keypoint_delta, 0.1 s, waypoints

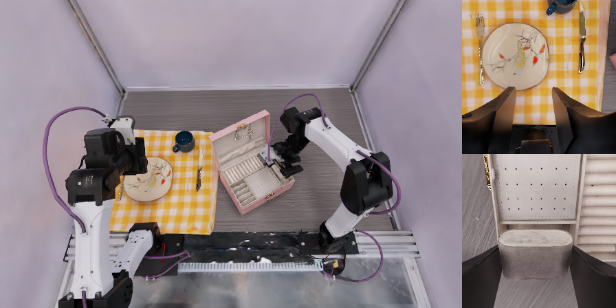R 167 824 411, -42 87 -25, -49 1 87, 69. L -290 663 361, 0 68 74, 100 0 1, 40. Camera 947, -1 87 50, 100 1 0

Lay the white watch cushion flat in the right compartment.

R500513502496501509507502491 L501501500502499501493498500
